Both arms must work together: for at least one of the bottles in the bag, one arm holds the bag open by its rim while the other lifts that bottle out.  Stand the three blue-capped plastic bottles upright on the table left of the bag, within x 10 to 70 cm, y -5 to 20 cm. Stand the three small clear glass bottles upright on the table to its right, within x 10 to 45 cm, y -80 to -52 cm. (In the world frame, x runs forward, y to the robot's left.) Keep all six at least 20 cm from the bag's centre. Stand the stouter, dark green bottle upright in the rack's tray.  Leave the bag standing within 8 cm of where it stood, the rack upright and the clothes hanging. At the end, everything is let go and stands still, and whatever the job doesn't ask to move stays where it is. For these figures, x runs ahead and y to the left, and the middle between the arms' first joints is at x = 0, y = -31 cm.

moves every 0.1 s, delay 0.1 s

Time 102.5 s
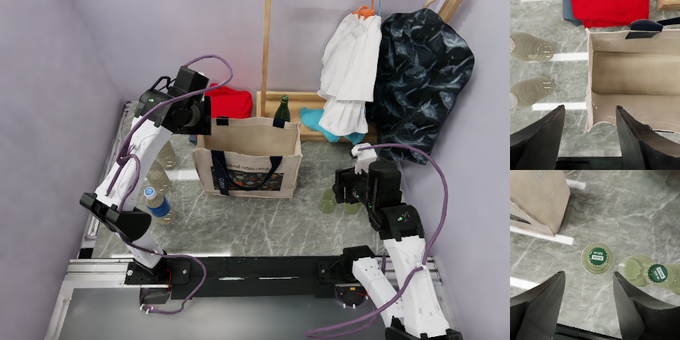C560 R568686350481559579597499524055 L459663382498578563600503500055

hold
hold
hold
hold
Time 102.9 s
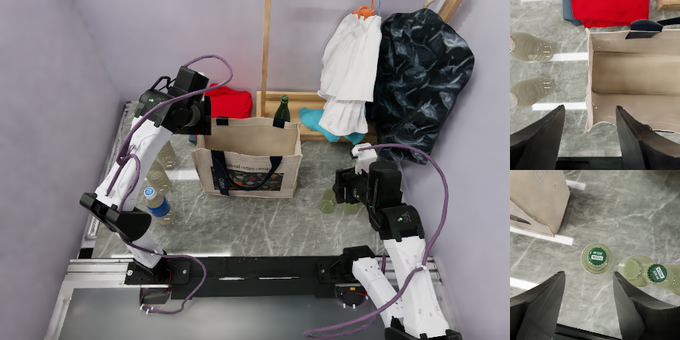C560 R568686350481559579597499524055 L459663382498578563600503500055

hold
hold
hold
hold
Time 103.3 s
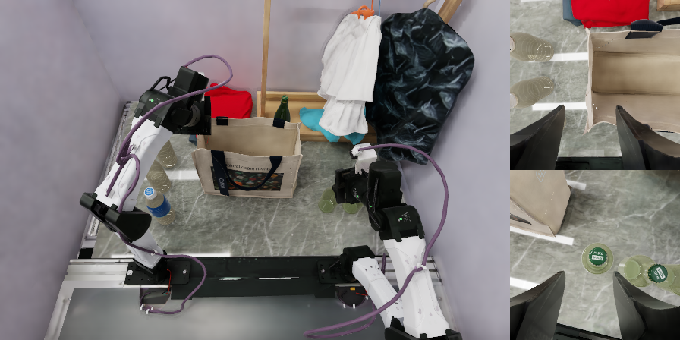C560 R568686350481559579597499524055 L459663382498578563600503500055

hold
hold
hold
hold
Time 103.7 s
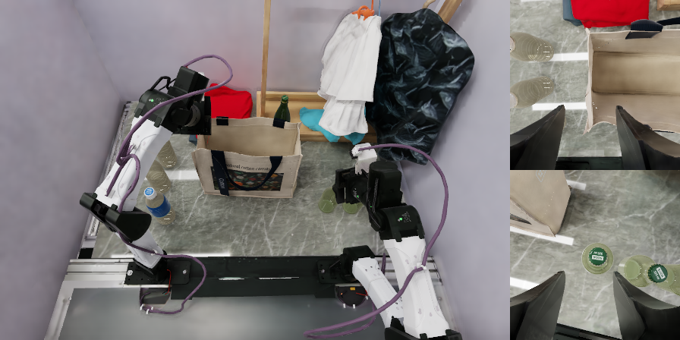C560 R568686350481559579597499524055 L459663382498578563600503500055

done
